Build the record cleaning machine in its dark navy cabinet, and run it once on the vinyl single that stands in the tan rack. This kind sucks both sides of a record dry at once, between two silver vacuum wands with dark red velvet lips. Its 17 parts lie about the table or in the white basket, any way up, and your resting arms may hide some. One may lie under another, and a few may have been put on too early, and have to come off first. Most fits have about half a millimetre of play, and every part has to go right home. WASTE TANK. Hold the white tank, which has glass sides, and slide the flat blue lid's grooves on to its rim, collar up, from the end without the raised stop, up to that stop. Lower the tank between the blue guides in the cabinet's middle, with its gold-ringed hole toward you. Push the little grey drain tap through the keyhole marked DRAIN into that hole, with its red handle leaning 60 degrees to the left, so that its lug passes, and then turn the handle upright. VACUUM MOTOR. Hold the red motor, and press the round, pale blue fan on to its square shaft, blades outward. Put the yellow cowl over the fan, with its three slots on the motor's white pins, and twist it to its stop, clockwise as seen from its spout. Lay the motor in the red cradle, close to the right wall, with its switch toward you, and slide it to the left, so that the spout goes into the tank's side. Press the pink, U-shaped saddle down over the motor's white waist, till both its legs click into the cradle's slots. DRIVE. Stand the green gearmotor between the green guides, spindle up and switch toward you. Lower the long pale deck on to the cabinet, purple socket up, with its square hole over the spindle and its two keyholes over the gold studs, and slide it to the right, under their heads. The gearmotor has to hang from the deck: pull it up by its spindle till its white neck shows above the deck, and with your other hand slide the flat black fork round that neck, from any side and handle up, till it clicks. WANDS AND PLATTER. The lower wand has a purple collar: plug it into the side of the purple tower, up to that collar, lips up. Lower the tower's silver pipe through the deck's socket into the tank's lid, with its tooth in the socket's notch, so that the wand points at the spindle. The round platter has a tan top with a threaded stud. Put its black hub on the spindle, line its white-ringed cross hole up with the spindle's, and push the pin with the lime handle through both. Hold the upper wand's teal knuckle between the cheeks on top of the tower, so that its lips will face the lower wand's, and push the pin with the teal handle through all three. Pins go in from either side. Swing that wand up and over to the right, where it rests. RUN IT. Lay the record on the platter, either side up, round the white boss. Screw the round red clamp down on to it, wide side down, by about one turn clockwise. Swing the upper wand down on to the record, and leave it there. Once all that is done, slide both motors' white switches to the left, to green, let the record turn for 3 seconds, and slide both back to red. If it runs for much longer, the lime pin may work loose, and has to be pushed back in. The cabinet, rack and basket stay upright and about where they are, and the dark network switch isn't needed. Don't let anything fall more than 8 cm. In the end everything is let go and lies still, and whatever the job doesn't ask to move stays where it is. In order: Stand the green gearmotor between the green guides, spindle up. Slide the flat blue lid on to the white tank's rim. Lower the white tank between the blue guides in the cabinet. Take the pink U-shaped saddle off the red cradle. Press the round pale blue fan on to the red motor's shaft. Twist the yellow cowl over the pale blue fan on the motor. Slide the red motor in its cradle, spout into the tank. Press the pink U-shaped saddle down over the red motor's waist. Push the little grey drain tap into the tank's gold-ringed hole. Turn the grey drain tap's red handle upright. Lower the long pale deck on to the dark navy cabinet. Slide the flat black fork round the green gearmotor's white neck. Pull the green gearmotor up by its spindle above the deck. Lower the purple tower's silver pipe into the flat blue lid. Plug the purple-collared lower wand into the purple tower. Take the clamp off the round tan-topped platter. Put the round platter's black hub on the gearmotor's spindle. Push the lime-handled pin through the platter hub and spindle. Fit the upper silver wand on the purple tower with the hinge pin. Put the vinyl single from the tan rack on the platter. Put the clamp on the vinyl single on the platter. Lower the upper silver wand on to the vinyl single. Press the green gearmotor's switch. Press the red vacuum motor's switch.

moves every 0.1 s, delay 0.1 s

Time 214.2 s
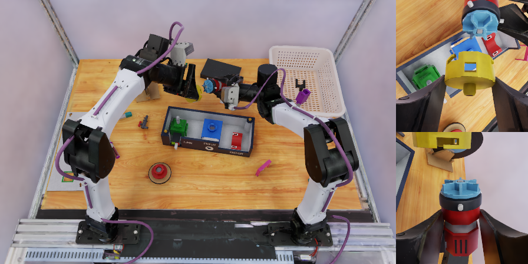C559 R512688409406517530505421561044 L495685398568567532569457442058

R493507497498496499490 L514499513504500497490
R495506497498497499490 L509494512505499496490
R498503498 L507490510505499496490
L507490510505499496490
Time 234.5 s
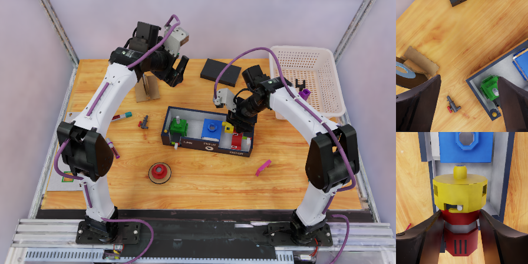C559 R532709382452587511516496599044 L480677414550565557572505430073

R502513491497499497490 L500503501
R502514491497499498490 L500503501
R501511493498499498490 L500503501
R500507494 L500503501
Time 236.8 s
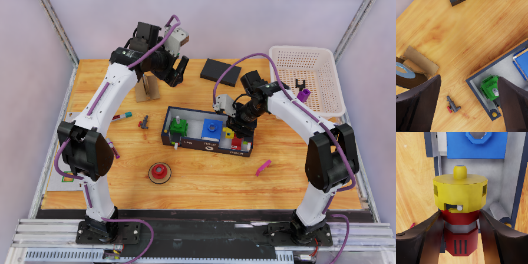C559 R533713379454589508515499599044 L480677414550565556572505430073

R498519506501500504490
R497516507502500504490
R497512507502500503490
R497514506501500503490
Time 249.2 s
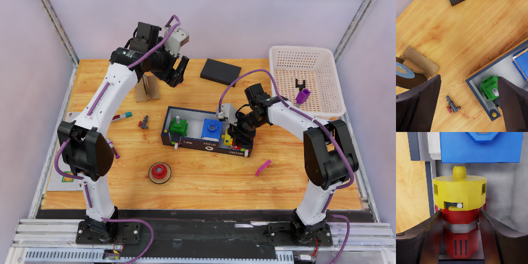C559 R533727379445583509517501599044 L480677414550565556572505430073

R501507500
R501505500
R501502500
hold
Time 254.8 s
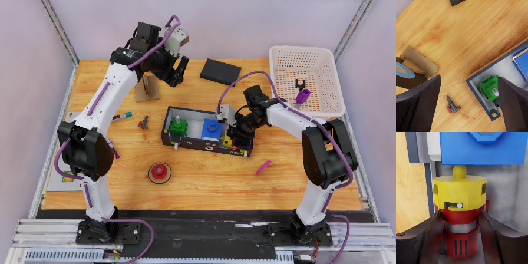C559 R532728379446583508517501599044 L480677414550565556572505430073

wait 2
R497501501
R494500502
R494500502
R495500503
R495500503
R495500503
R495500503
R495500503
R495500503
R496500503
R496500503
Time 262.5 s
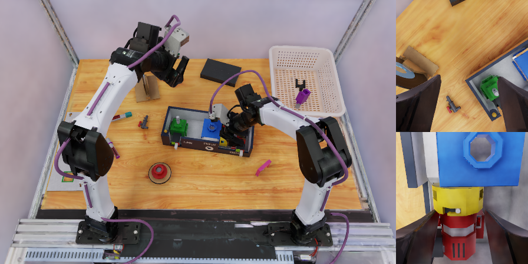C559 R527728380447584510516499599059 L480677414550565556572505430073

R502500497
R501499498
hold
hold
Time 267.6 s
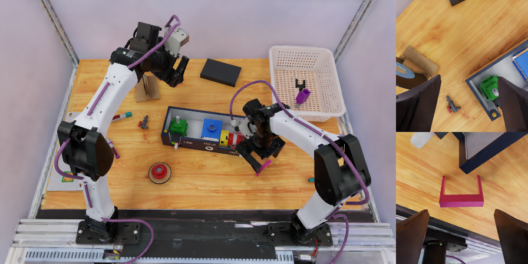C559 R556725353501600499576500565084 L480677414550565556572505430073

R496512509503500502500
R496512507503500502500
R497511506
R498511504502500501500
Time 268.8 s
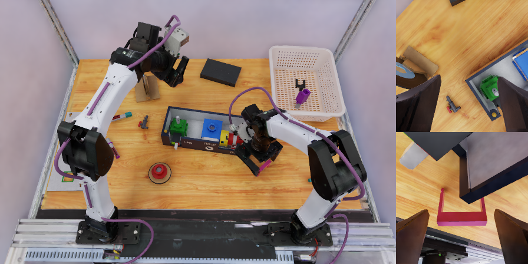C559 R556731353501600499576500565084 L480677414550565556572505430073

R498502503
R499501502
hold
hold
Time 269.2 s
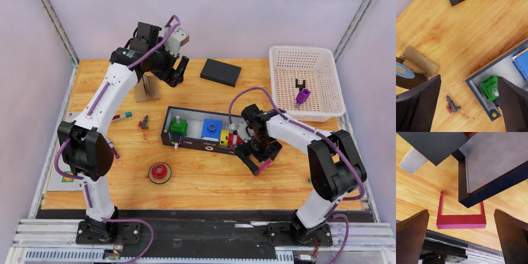C559 R555731354500600501576499565084 L480677414550565556572505430073

hold
R500500500500500500460
R501500500500500500460
R501500500500500500460
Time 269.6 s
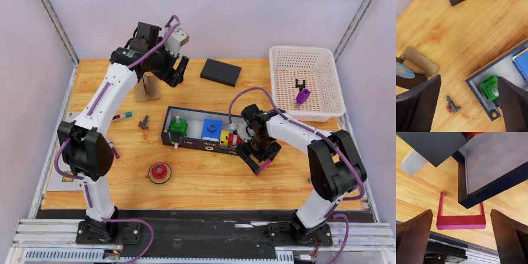C559 R555732354500600501576499565075 L480677414550565556572505430073

R500500500500500500460
R500500500500500500460
R500500500500500500460
hold
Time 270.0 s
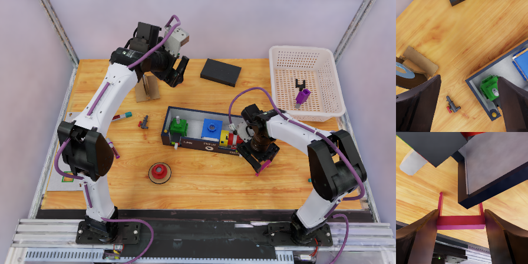C559 R555732354500600501576499565058 L480677414550565556572505430073

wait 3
R502494497498500499490 L492499502499499500500
R504488493496499498490 L485499504498497500500
R503478494496497498490 L471496508498494500500
R501467496496495498490 L460492512498491500500
R498462501498494499490 L458490514499490500500
R493456507499490499490 L460489514499491500500
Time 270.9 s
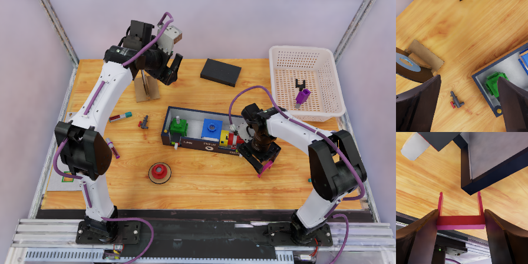C559 R556728353502600497576500565058 L473676417547566559576504435073

R490452508499487499490 L464491513499492500500
R489455508499486499490 L470495511498493500500
R486460512499483499490 L477500509498495500500
R484467514498481498490 L485503506498497500500
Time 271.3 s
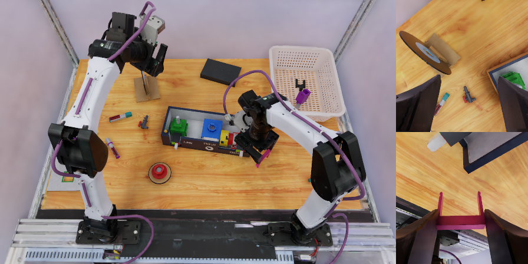C559 R552717357501600500570500571058 L464671420542565564581505441073

R486475512497483498490 L492504504
R481480518499479498490 L495503504
R478485521499476498490 L496503504
R482489517499480498490 L496503503
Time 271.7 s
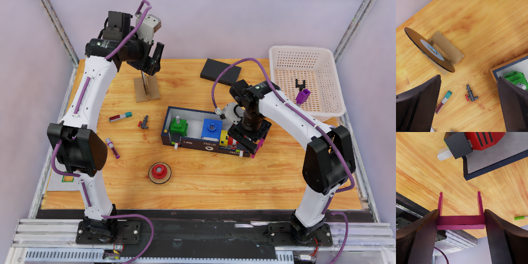C559 R546710364501600500557500582058 L461671421541565564582505443073

R479491520500477498490 L496503503
R478492521499475498490 L496503503
R472490528500473498490 L497503502
R470491529501473498490 L498503501
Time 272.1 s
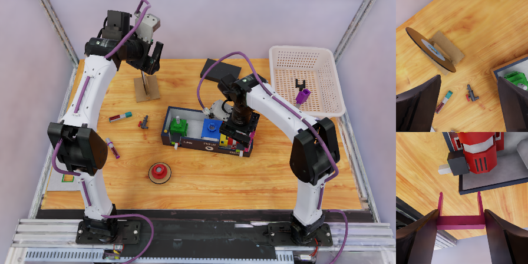C559 R539710370501600499540500592058 L460672422540565564582505443073

R481492518500479498490
R487492512500484498490
R491491510500487498490
R492491509501491499490
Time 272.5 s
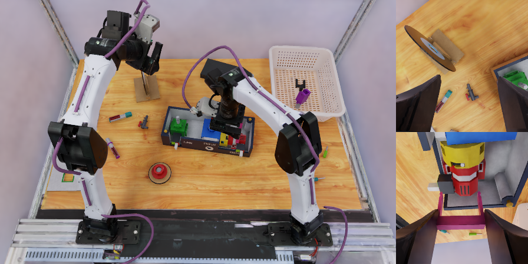C559 R532710378501600500522500597058 L459672422541566563582504443073

R493492506501494499490
R496495502501496499490
R497496502502497499490
R497500502502497500490
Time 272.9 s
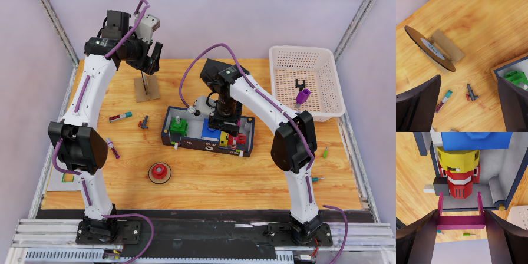C559 R530710380501600500519499598058 L460672422541566563582504443073

R497504502502497500490
R497507502502497500490
R497508501
R497506501501498499490
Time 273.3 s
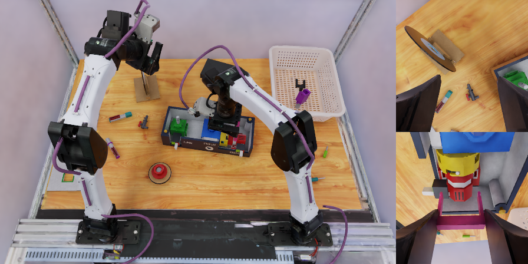C559 R530712380501600500518500598058 L460672422541566563582504443073

R498504500
R499504499
R499504498
hold
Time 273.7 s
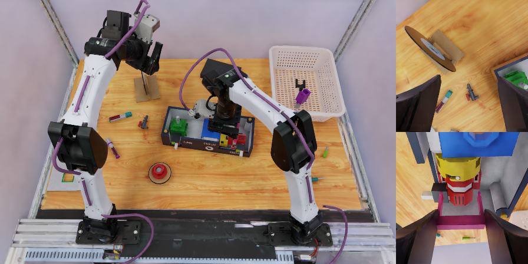C559 R530715379502600500518500598058 L459672422541566563582504443073

R497496501
R498495501
R498495500
R498495500
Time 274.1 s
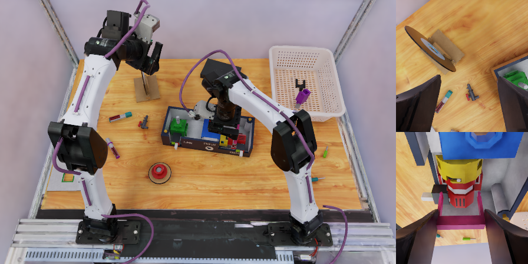C559 R530715379502600500518500598058 L459672422541566563582504443073

R499496500
R500496501
R501496501
R500496501
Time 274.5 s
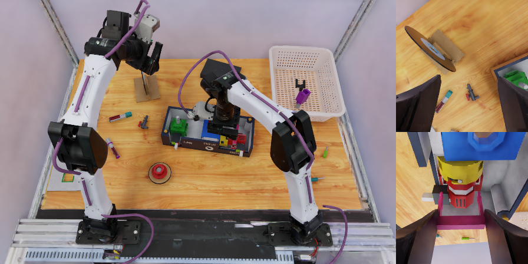C559 R530715379503600500516499599058 L459672422541566563582504443073

R500496501
R500496501
R500496501
R500496500
R500497500
R500497500
hold
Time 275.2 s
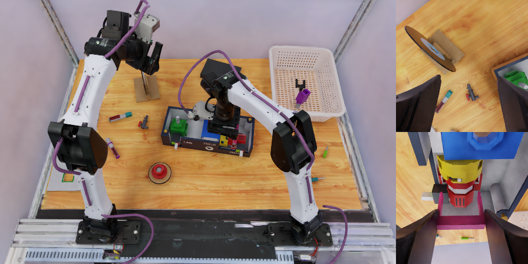C559 R530715379502600501516499599058 L459672422541566563582504443073

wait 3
R499507503
R498512505
R498517505
R499520504
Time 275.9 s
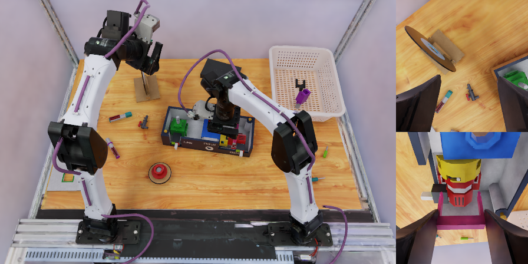C559 R529714380501600502516498599058 L459672422541566563582504443073

R500523502
R501522500
R502521500
R502520499
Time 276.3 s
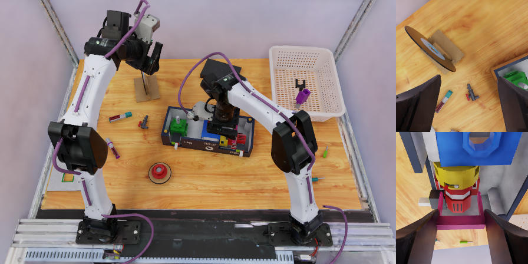C559 R529717380501600503516497599058 L459672422541566563582504443073

R502519499
R502516499
R502514500
R502514499497500498490
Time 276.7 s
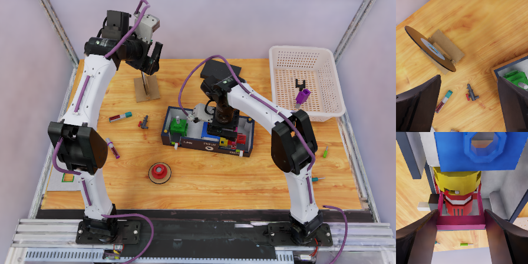C559 R529719380501600503516497599058 L459672422541566563582504443073

R503514498497500498490
R502513499497500498490
R502512499497500498490
R503512499497500498490
R502512499497500498490
R502512498497500498490
R502512498497500498490
R502511499
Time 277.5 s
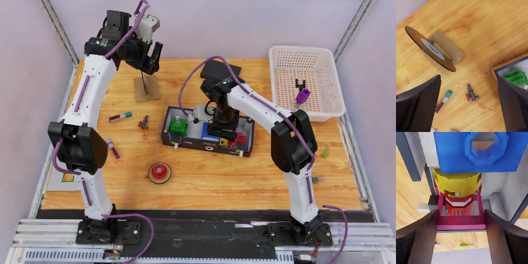C559 R529720380501600502516497599058 L460672422541566563582504443073

R502509499
R501505499
hold
hold
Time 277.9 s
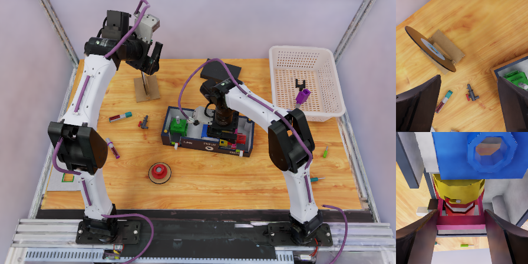C559 R530723380503600500516499599058 L460672422541566563582504443073

hold
hold
R500501500
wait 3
R500507500
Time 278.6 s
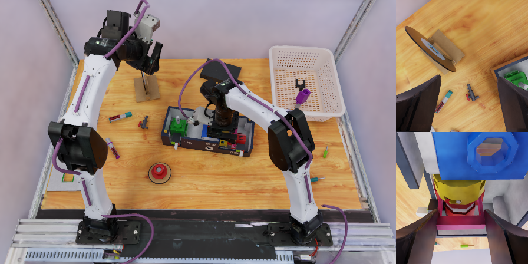C559 R530723380503600500516499599058 L460672422541566563582504443073

R500508500
R499509500
R499507501
R499508500
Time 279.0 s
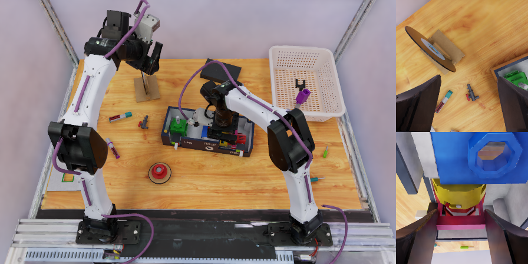C559 R530725379503600500516499599058 L460672422541566563582504443073

R500510501
R499511501500501501490
R499511500500502500490
R499511500500503500490
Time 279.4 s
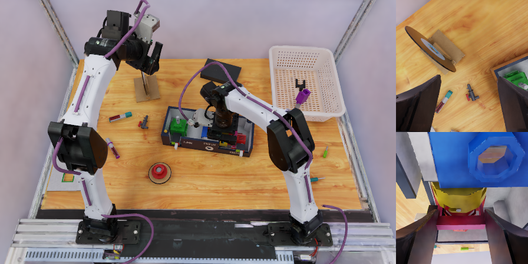C559 R530726379503600501516499599058 L460672422541566563582504443073

R499510500500503500490
R499512501500503500490
R499513501
R499514500
R499515500
R499515500
R499515500499503500490
R499516500497503500490
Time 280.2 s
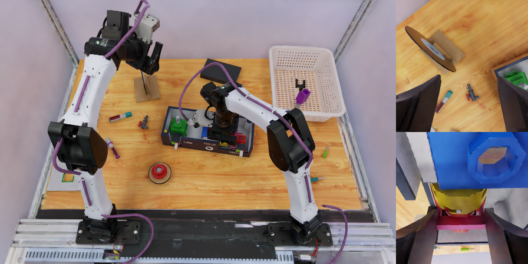C559 R530726379503600501516498599058 L459672422541566563582504443073

R499516500496503500490
R499516500495503500490
R499517500495503500490
R499517500495503500490
R499518500495503500490
R498518500495503500490
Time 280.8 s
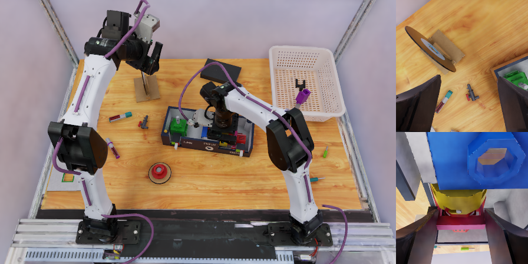C559 R530726380504600500516499599058 L460672422541566563582504443073

R499518500496503501490
R499519500496503501490
R499519500496503501490
R500500500500500500490
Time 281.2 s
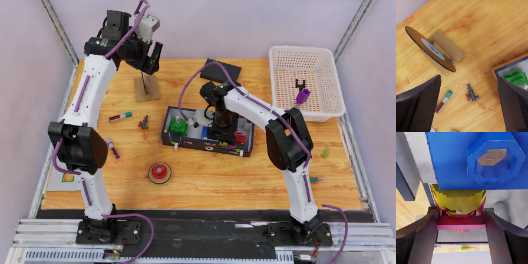C559 R530726380504600500516500599058 L459672422541566563582504443073

hold
R500500500
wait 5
R500500500500500500516
R500500500500500500516
R500500500500500500516
hold
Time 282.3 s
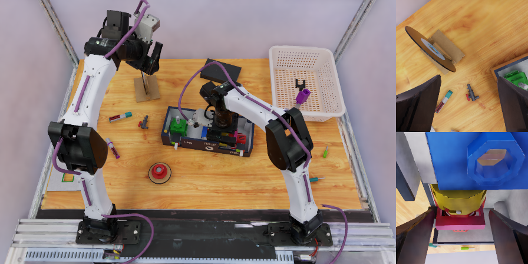C559 R530726380504600500516500599072 L460672422541566563582504443073

hold
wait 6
R502496498499500499500 L499501501503498499500
R503491495498500499500 L498503503506496498500
R504481495 L493516496507493497500
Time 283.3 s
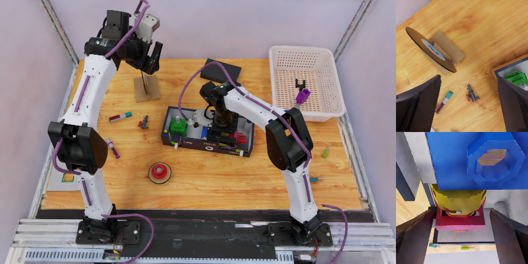C559 R530726380504600500516500599073 L460673423541565564582505443073

R504471495 L488523487508490496500
R501468498 L486520481509488495500
R499468501 L485514482511488494500
R499473501501501501500 L487510487512489494500
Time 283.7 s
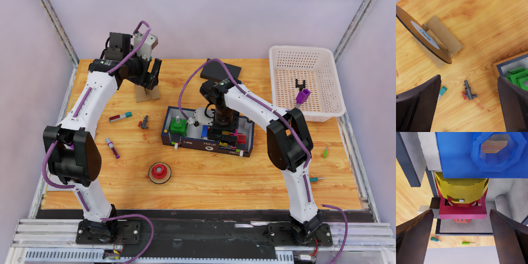C559 R530722379505600498516501599073 L457686417537565566586503449073

R500481500 L487515487511489495500
R501486499 L487520485509489495500
R500488500501500501500 L486524483508489495500
R499489501 L489514488507491496500
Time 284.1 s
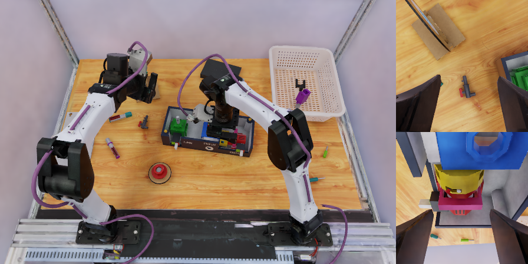C559 R530719379505600499516501599073 L453696411533561572590503457073

R499489501 L488513488508491496500
R499489501 L489514488508491496500
R500489501 L487524481507490496500
R499489501 L488519484506491496500
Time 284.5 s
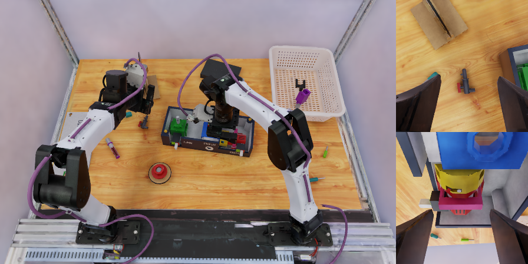C559 R530719380505600499516501599073 L450704405529558576593502463073

R499491501 L488519485506491496500
R500494500 L488519486507491496500
R500496500 L487525481506491496500
R500496500 L490518486505493497500
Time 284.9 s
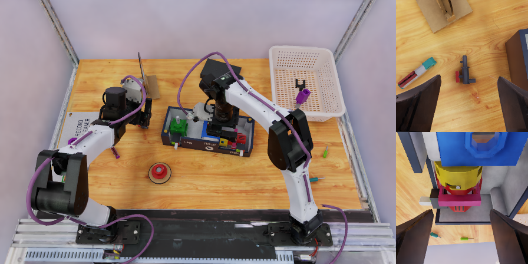C559 R530718380504600499516500599073 L447714399525556579595501470073

R500496500 L492516489505494497500
R500497501 L494512494505495498500
R499497501 L495516492504495498500
R499498501 L495519490501496498500
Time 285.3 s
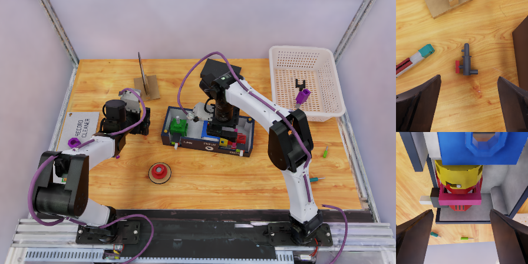C559 R530717380504600499516500599073 L445720396522554581596500474073

L495518491501496499500
L496518492499497499500
L496516492498498499500
L497515492497498500500
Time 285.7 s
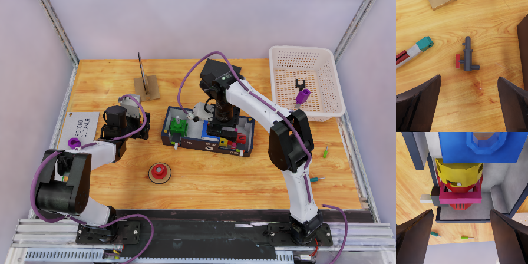C559 R530717380504600499516500599073 L444724394521553582597500475073

L497515491497498500500
L498517489496498500500
L498518488496499500500
L498516489496499500500
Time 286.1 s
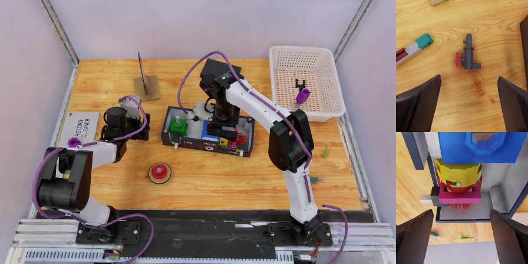C559 R530717380504600499516500599073 L444726394521554581597499476073

L499513490497499500500
L499510492
L499509492
L499509492
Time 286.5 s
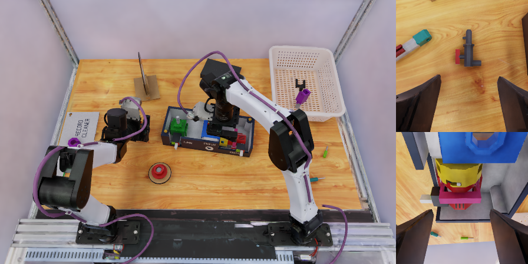C559 R530717380504600499516500599073 L444728393521555581597499476073

L499509491
L499508492
L499505496
hold
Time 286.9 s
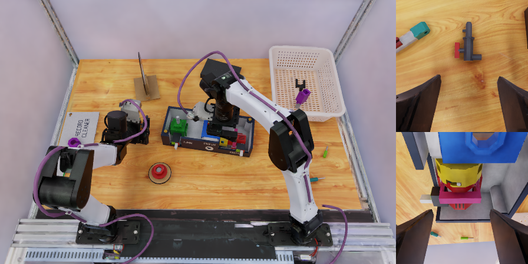C559 R530717380504600499516500599073 L444730391520557580597499476073

hold
hold
hold
hold
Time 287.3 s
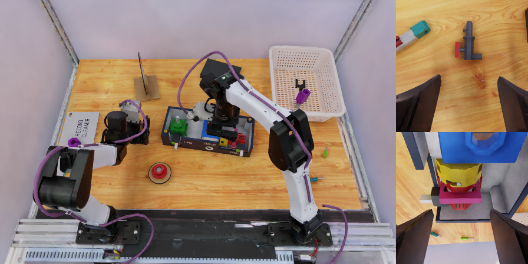C559 R530717380504600499516500599073 L443730391520557580597499477073

L501503508501500500500
L502505515502499500500
L503504516
L503500520503499500500
L504492524506500499500
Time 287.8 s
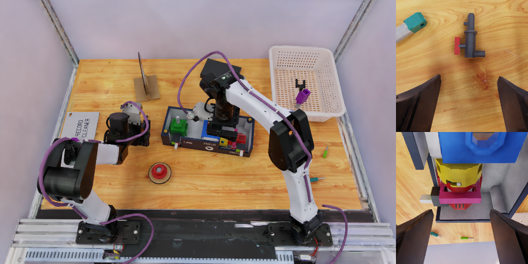C559 R530717380504600499516500599073 L443736391519560578598499478073

L506491526506500499500
L506493523505500499500
L505492518504500499500
L505492517504501500500
